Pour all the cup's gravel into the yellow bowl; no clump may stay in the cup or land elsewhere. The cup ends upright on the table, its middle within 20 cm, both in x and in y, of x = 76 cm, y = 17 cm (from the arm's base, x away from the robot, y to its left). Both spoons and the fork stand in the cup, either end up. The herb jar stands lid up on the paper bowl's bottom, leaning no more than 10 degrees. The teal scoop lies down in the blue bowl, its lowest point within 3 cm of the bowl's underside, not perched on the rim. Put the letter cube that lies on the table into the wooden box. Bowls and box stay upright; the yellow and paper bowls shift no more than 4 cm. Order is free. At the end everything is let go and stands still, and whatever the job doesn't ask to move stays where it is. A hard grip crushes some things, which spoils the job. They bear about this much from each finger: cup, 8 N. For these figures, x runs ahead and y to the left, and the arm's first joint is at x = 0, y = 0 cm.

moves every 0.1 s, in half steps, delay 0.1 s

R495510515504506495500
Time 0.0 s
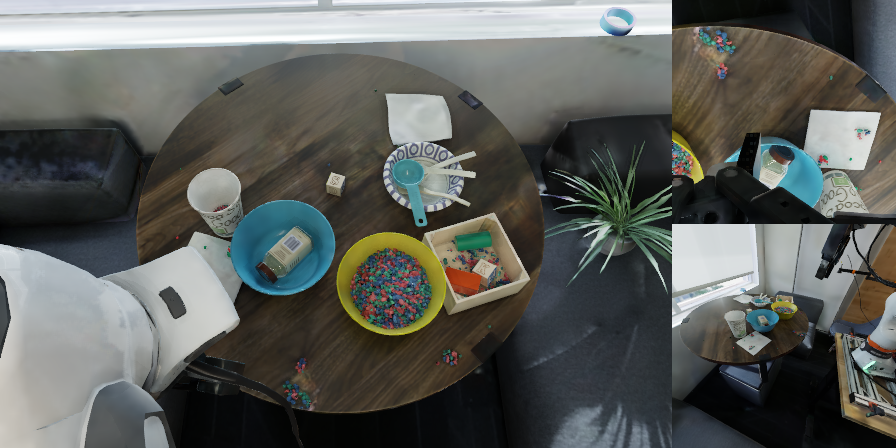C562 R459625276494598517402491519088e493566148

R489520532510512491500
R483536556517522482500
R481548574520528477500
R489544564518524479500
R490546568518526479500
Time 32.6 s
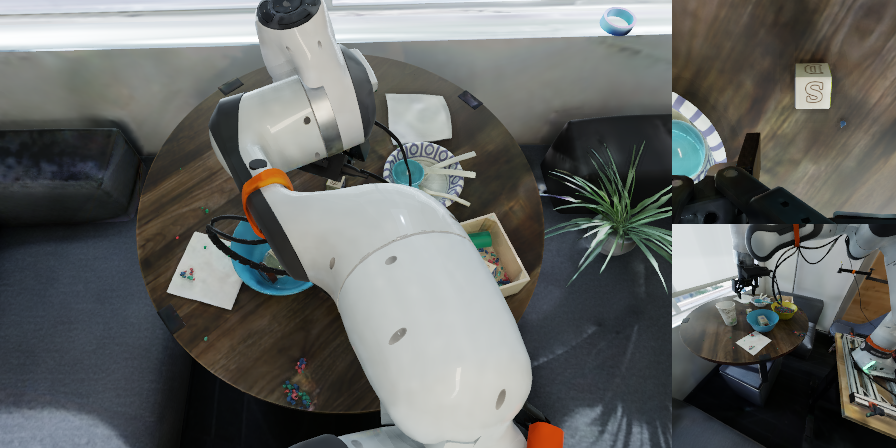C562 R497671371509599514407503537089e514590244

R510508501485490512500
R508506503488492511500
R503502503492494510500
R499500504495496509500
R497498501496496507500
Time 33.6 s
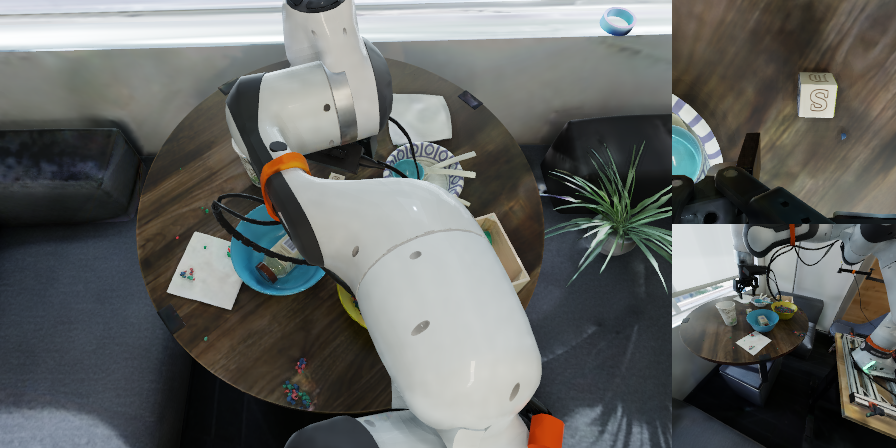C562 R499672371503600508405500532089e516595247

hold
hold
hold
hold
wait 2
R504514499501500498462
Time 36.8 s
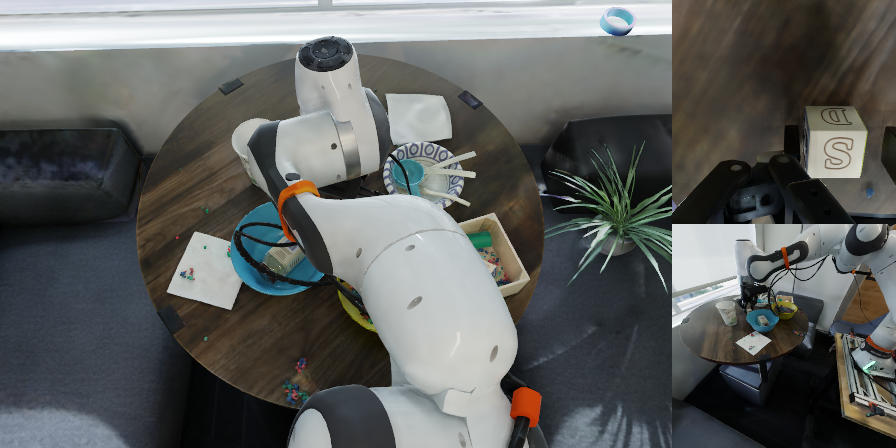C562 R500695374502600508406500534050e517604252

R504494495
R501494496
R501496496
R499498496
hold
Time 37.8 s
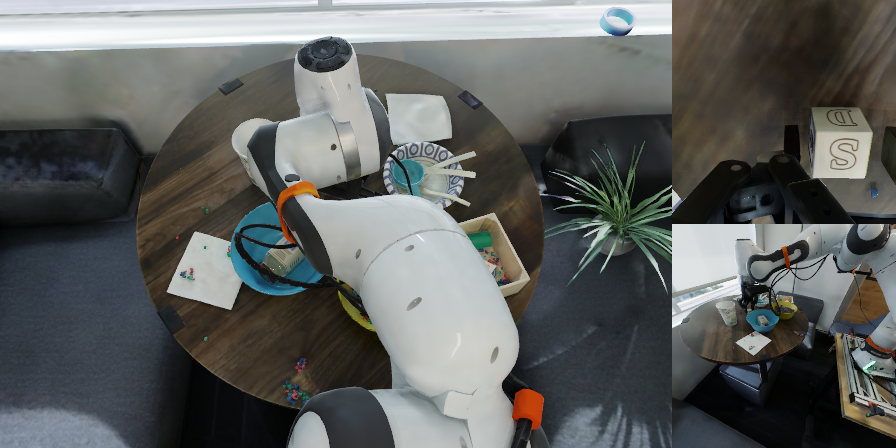C562 R500694373503600508406501534050e517603252

hold
hold
R497500501499498502460
R497500501499498502460
R497500501499498502460
R497500501499498502463
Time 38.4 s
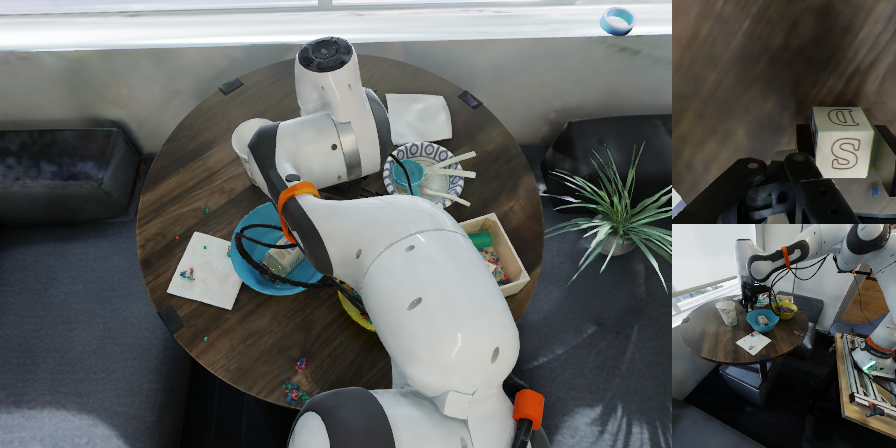C562 R501694373503600508406500534034e517603252

R497500501499498502471
R497500501499498502471
R497500501499498502471
hold
hold
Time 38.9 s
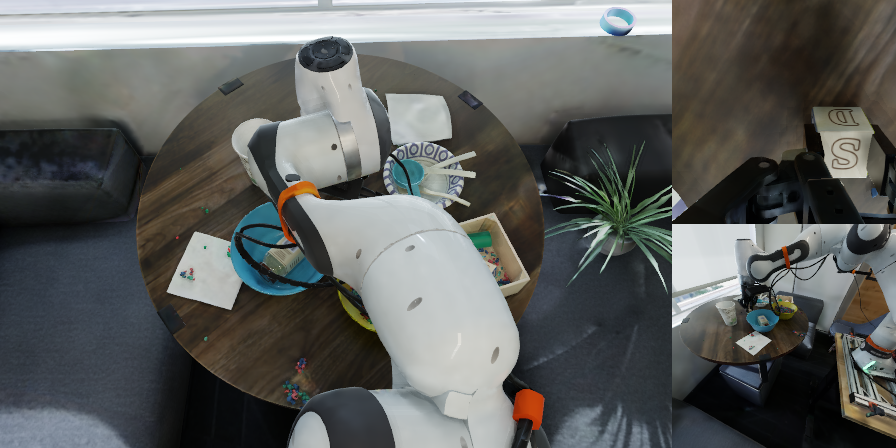C562 R500694373503600508406500534029e517603252

hold
hold
R499486502
R499472502
R500442500
R503418499
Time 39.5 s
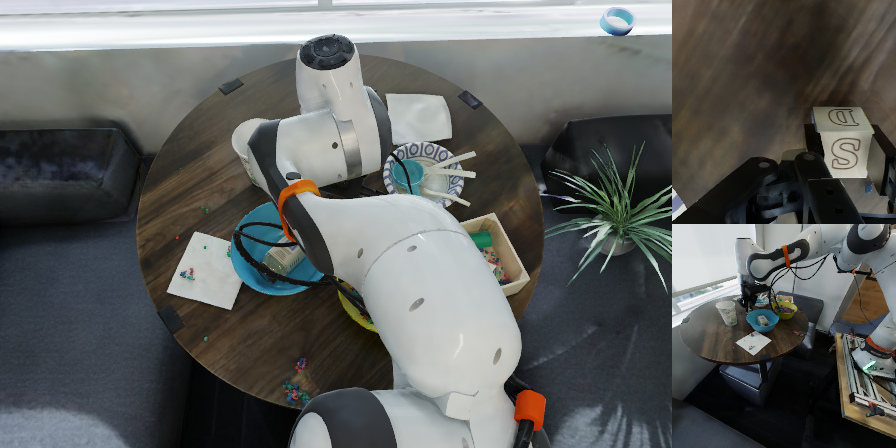C562 R500693373502600508406499533029e517602251

R504400495
R504394493
R505412491
R504432493
R504462493
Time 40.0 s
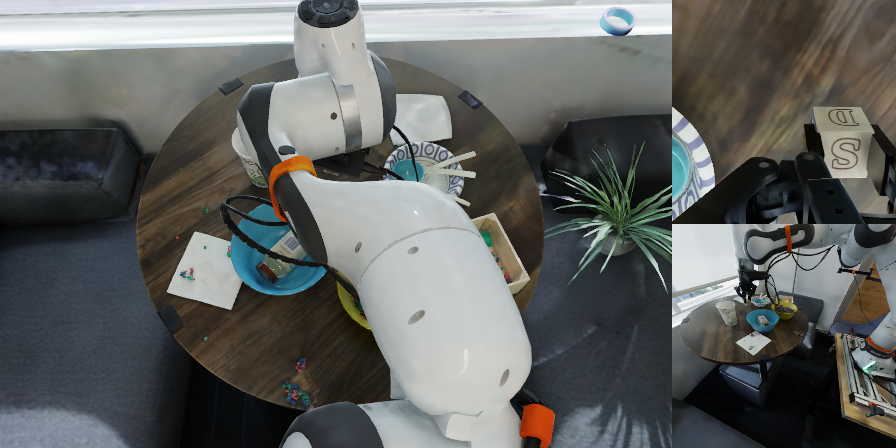C562 R500676374501600509406498533029e515598249

R504482495
R503494497
R501498496
R501498496
R501498496
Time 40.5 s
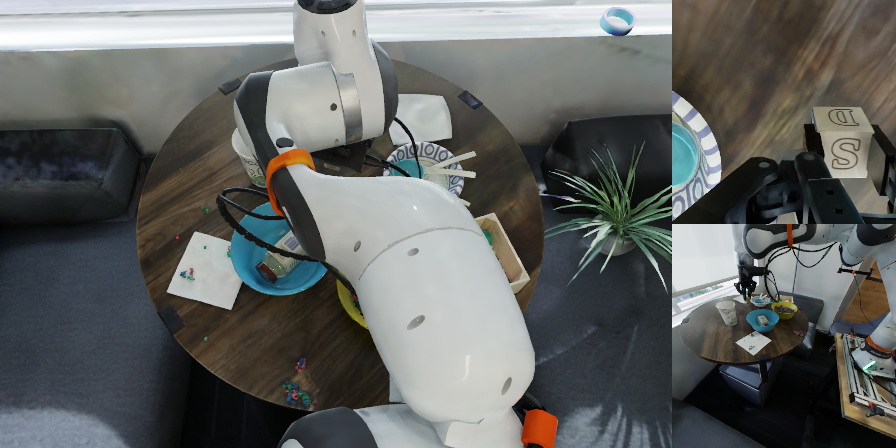C562 R500673373501600509406498533029e515596248

hold
hold
R503500503
R505502504
R503502503
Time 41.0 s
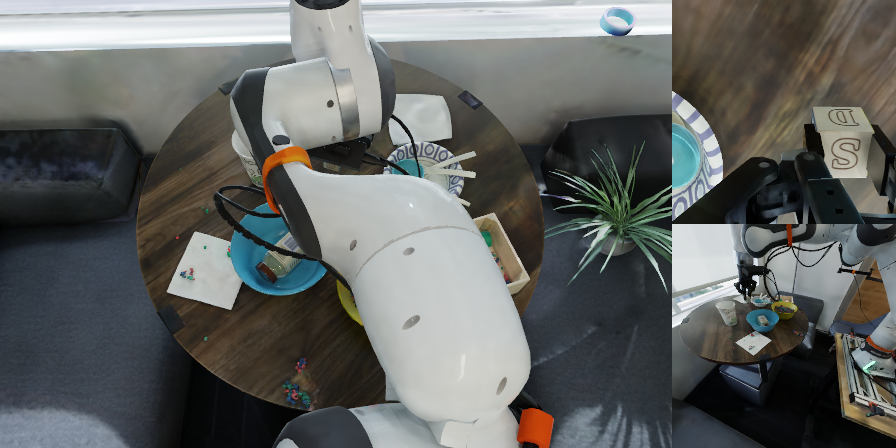C562 R500673373502600508406500533029e514596249

R502504501
R500502500
R499502502
hold
R514500490500496500490
R528500480500490500490
R551498462500482500490
R569494445500478500490
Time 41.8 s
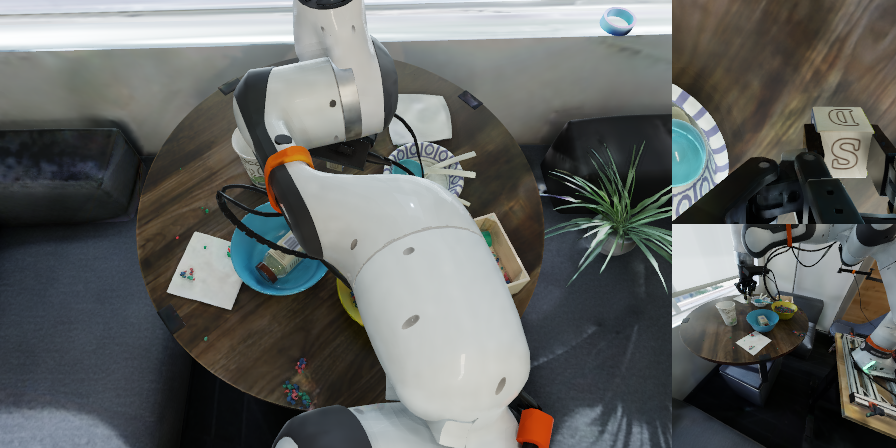C562 R502673373503600507405500532029e515596248

R569492439502476501490
R570488431504474499490
R568488424504472499490
R565488421503470497490
R566490417503470497490
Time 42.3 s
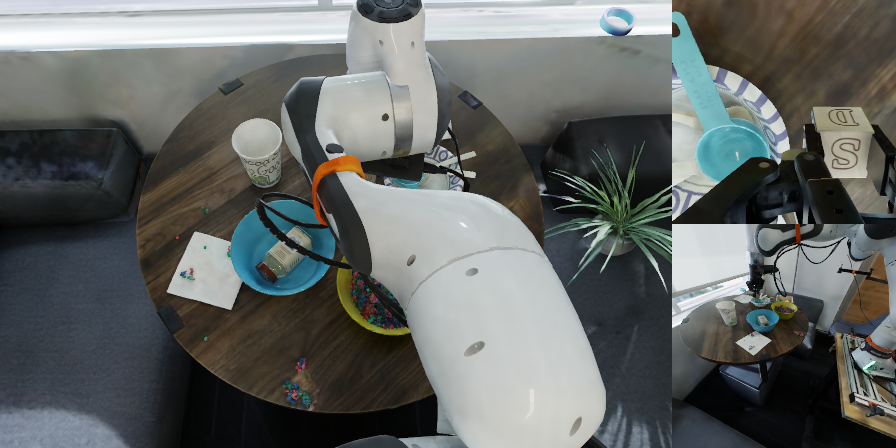C562 R516672365500600507402499518029e522590241

R566490417503470497490
R566490419503470497490
R568490417503470497490
R567490419505468497490
R565492421505470497490
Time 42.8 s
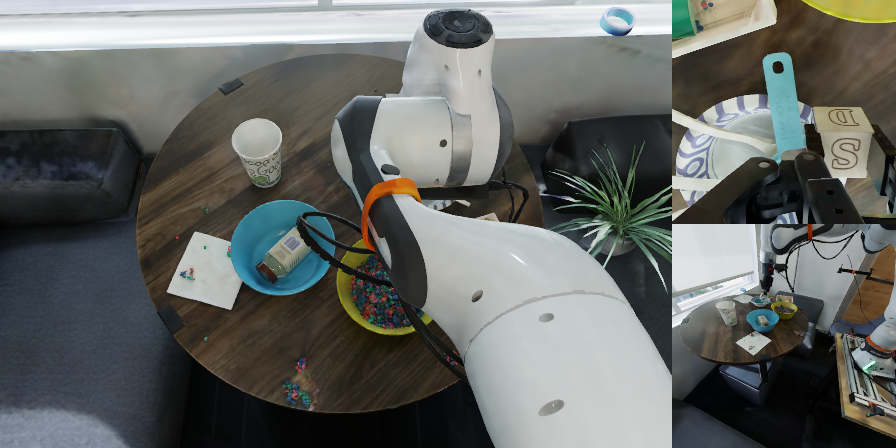C562 R531671354498600506400498501029e528583231

R565492421505470497490
R565492421504470495490
R562492424504470495490
R539492441504476495490
R531492447504480495490
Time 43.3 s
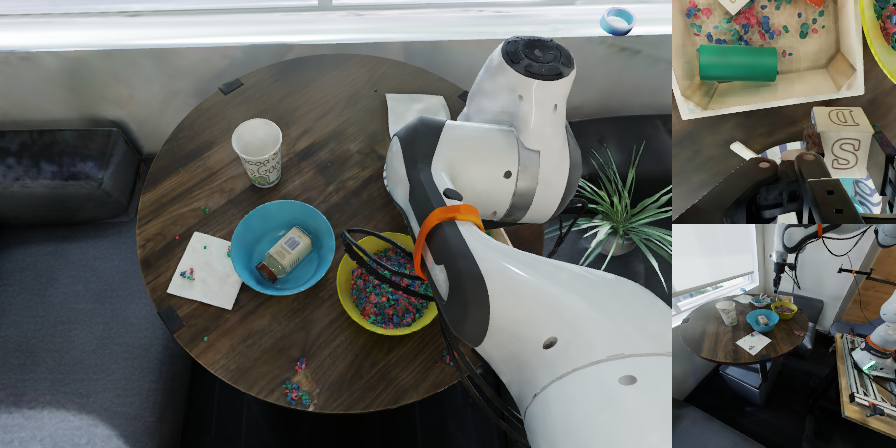C562 R546669343496600506401497484029e531578222

R524494453504480495490
R526494456506482496490
R524494460506484496490
R521496463504486495490
R512496470504488495490
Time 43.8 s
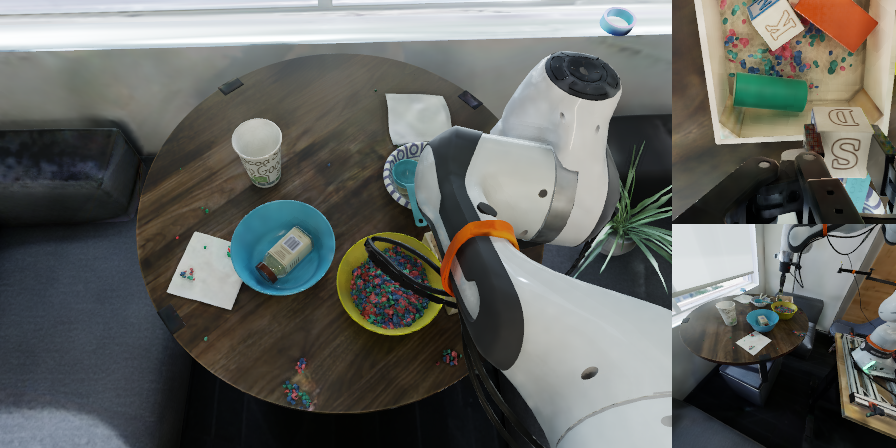C562 R553669337495600506403497475029e532576218

R506496475504490495490
R504496476504492495490
R506496477504492495490
R506496475504492495490
R508496475504492495490
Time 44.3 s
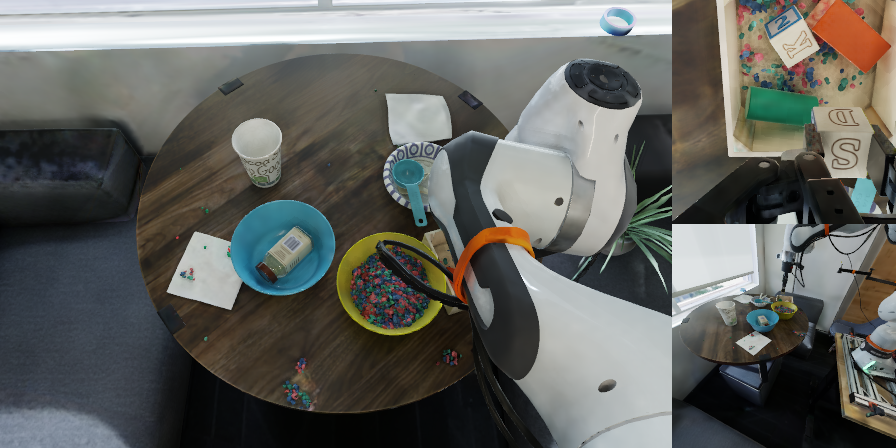C562 R556669334495600506404497471029e532575216

R503496478504492495490
R498496482504494495490
R494496485504496495490
R491496489504496495490
R491496489504496495490
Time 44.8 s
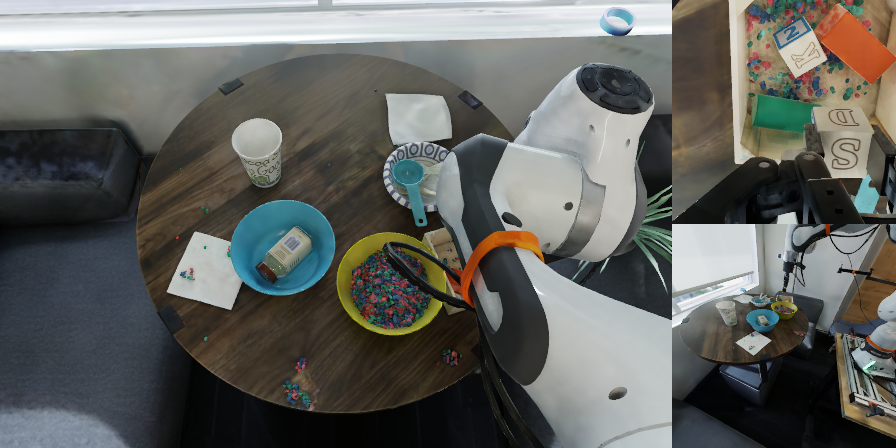C562 R558668333495600506405497469029e532574215

R491496489504496495490
R494498487
R496502488
R497502490
R497502495
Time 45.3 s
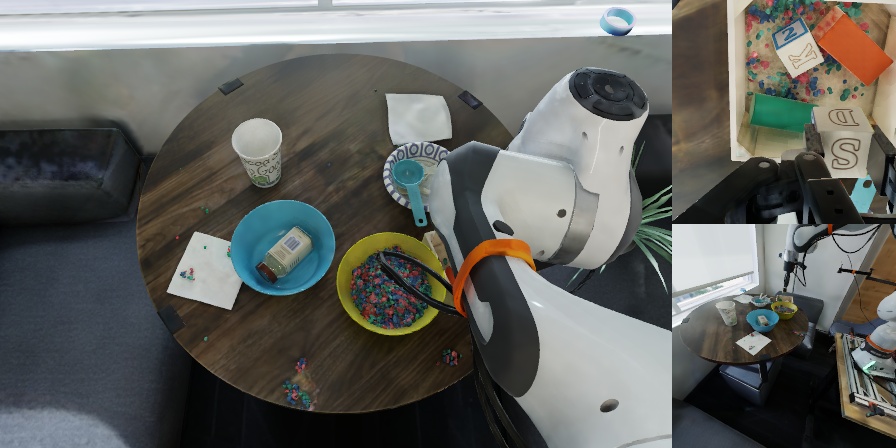C562 R557668331497600508406500467029e531573213

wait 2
R501500504
R501500504
R501500504
R501500504
R501500504
R501500504
R501500504
R490512511501502503490
R479524518501504503490
R466540526501506503490
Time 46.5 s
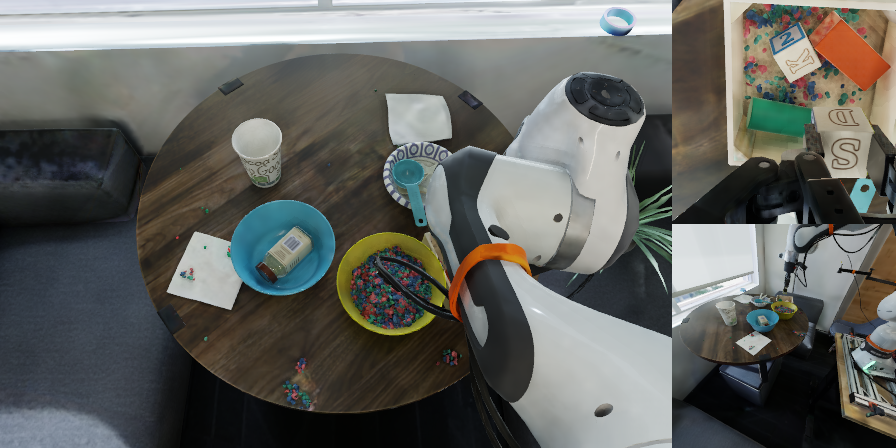C562 R557668331497600508406500467029e530572213

R454556531499508502490
R462566525498508499490
R478568516499506497490
R495552509497506495490
R505548504498506493490
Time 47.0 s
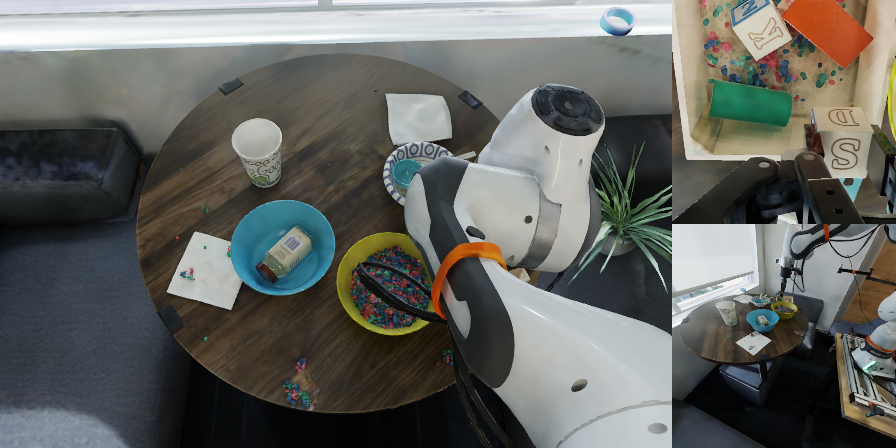C562 R549676335494599509405497469029e532575216

R508544501498504493490
R506536500498504493490
R504536499498504493490
R506534502498504493490
R506534502498502493490
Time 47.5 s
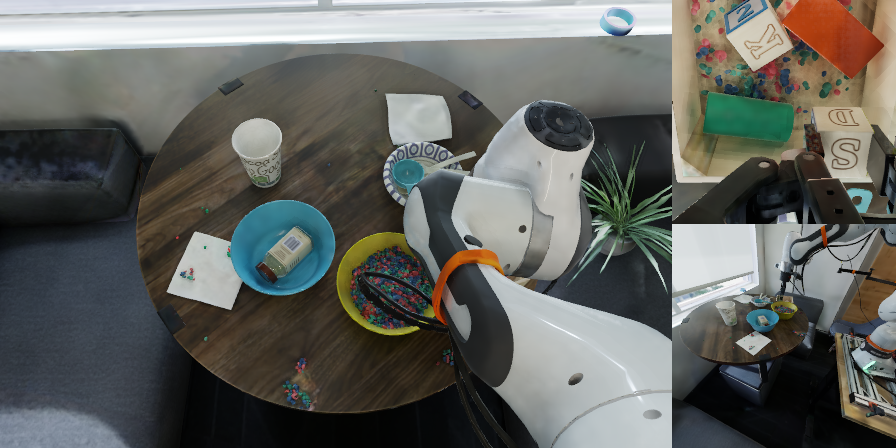C562 R549681335494599509405497470029e533576217

R504530501498502493490
R504530501498502493490
R504530501498502493490
R504532501498502493490
R504528499498504493490
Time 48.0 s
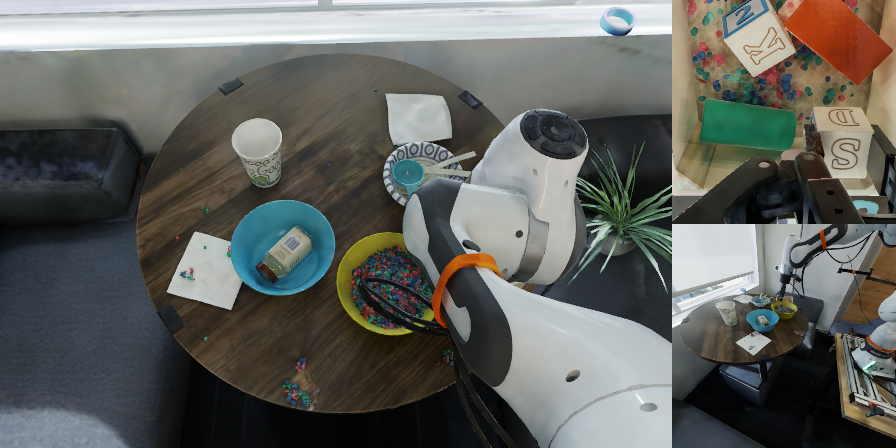C562 R550684335494599509405497469029e534577218

R504522499498504493490
R504518499496504492490
R504514499496502492490
R504514501496502492490
R504512501498502493490
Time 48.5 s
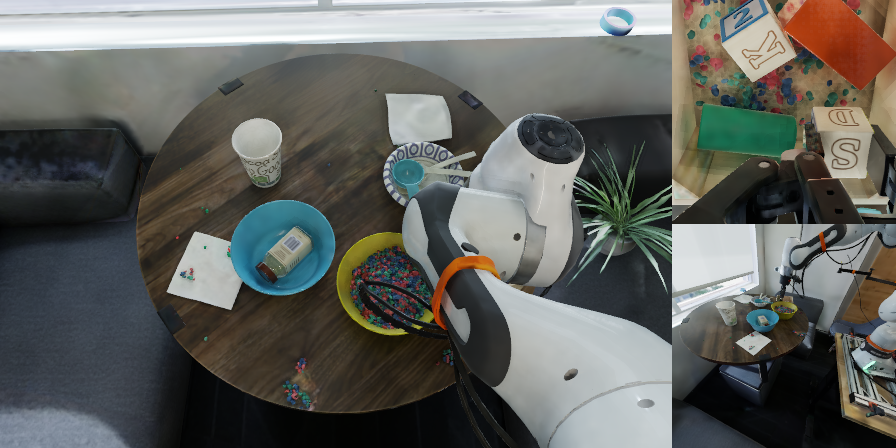C562 R550686335494599509405497470029e534578219

R502510501497502495490
R502508501
R502504501
hold
hold
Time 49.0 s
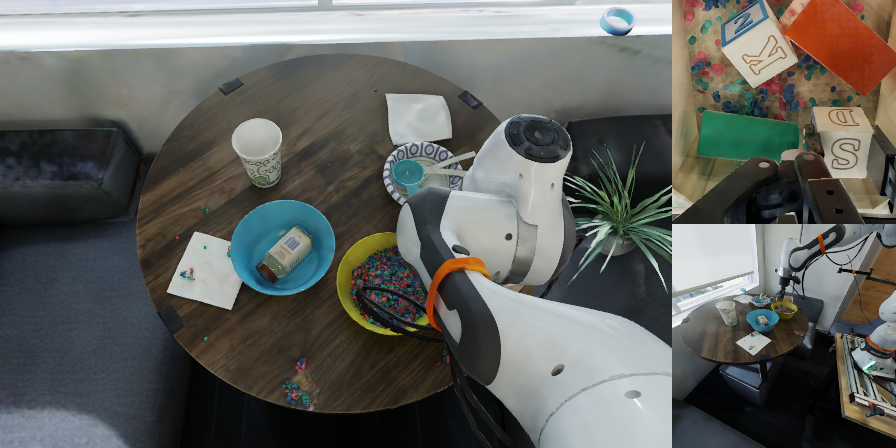C562 R550687335497600508404499471029e534578220

hold
hold
R501498503500500500514
R501498503500500500507
R501498503500500500507
hold
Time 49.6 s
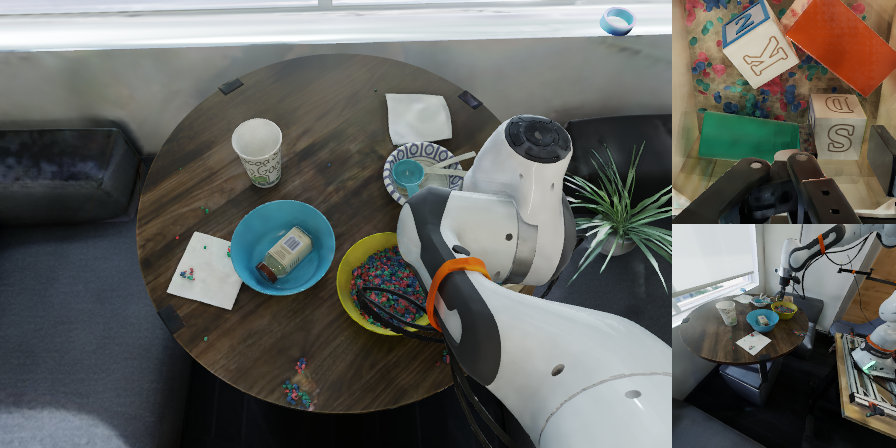C562 R550687335497600508404499471036e534578220

hold
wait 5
R498480499
R499460497
R499430497
R494404494
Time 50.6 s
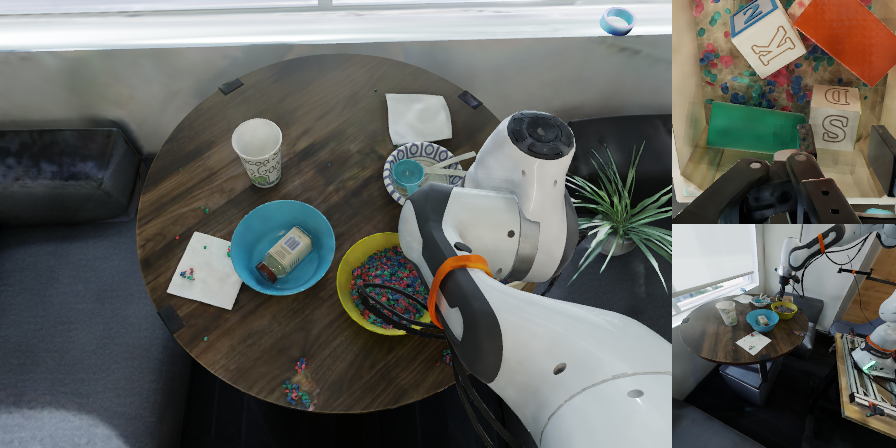C562 R551686336498600509404500471036e534578220

R479400499501504503500
R469406504505506504500
R458434511507508504500
R454460512506510506500
R455478514506512506500
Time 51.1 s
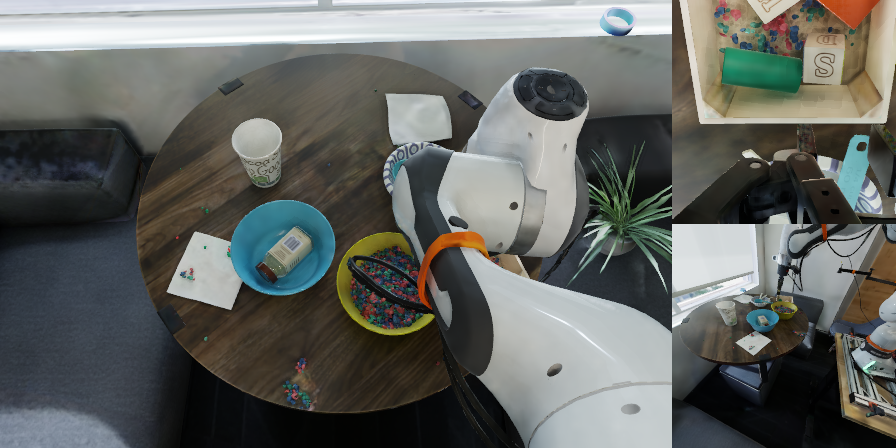C562 R548671341498599513403502474036e529575218

R459488516508510507500
R466490514508510507500
R471492511506508506500
R474494508506508506500
R474494508507506504500
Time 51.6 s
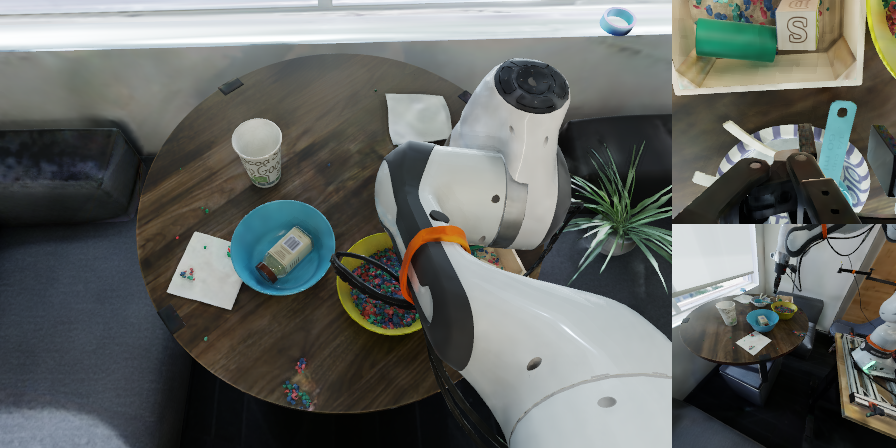C562 R543669345498599517402501479036e528574219

R476496509507506504500
R475498506505506504500
R478500503504506506500
R484502499503504505500
R489502496
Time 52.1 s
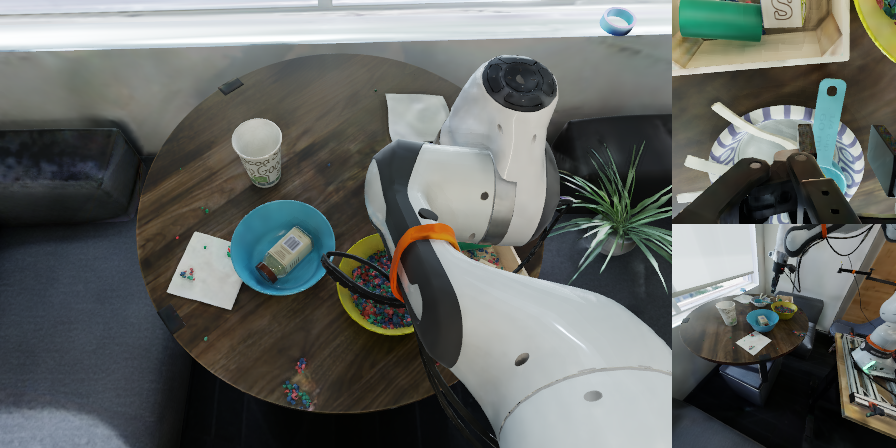C562 R540668347497598519402501482036e527574219

R492502493
R492502493
R492502493
R492502493
R494504494
R496502492
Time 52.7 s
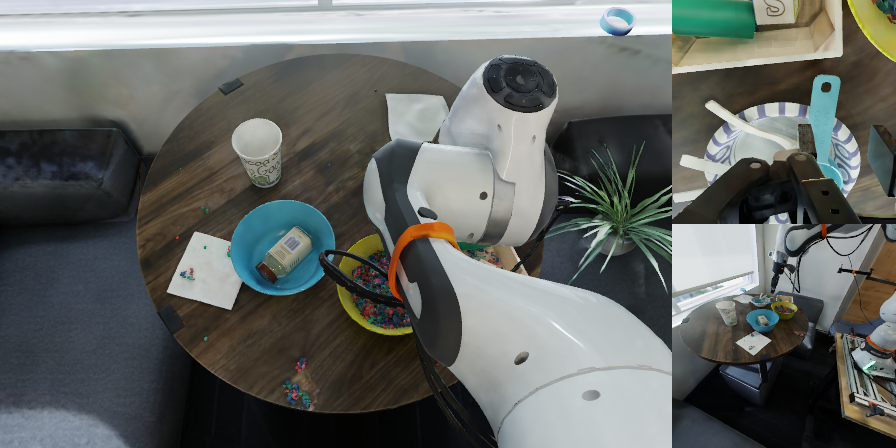C562 R539668348496598520401499483036e527574219

R501500492
R503498492
R504496493
R504496493
R502496494
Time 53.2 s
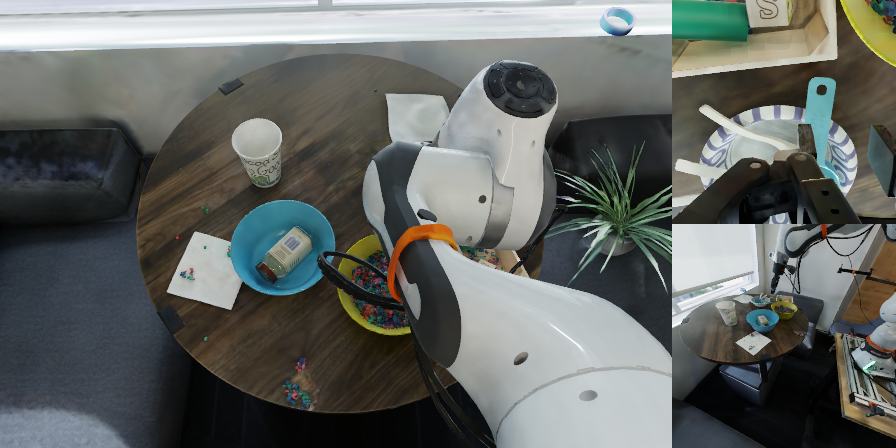C562 R538669347495598520401499483036e527574219

R501498496
hold
hold
hold
hold
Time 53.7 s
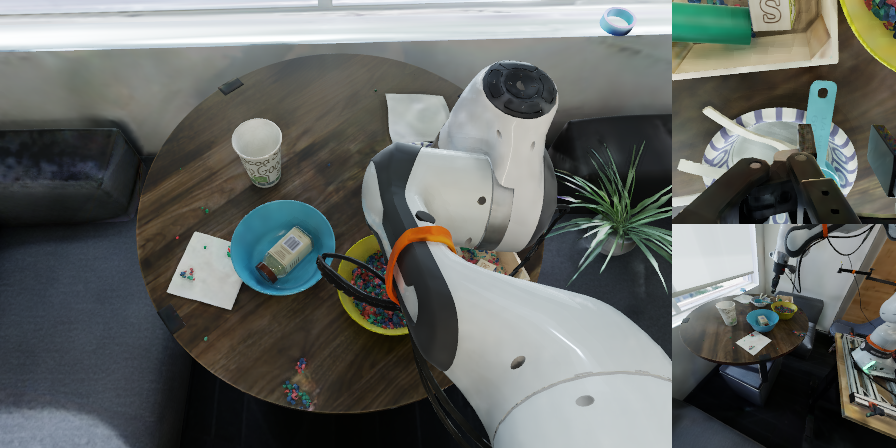C562 R539669346496598520401500483036e526574219

R497518508492504499500
R496534511486506497500
R494558517482508498500
R492572525480508497500
R495558526484508497500
R502558526488506498500
R505554523492506499500
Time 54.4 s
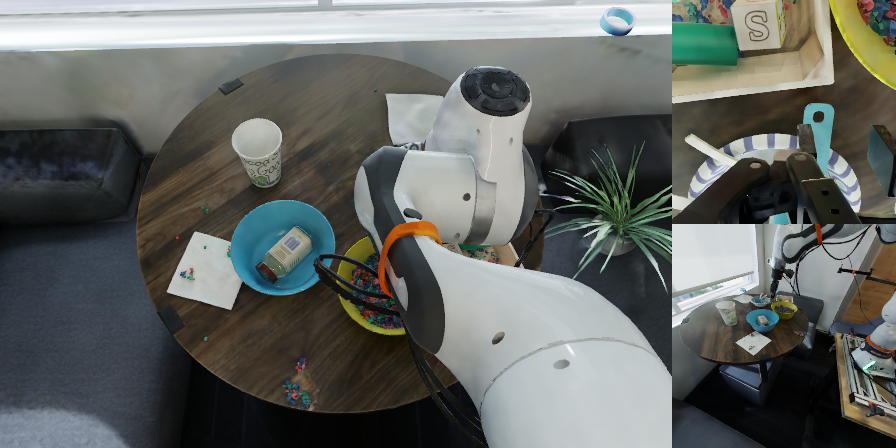C562 R537677347497599513401499485036e527577224

R508546520494504498500
R506544521494504498500
R505540523
R502536524
R502532526
